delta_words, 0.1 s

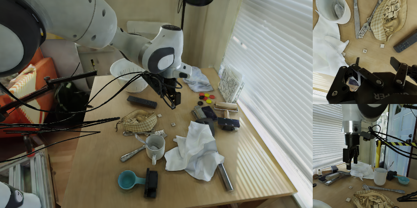R 47 540 565, 0 100 0, -53 0 85, 88. Camera 694, -1 69 72, 100 1 0

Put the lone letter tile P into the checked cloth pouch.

R right 1 down 2 near 1 tipaway 0 close 2
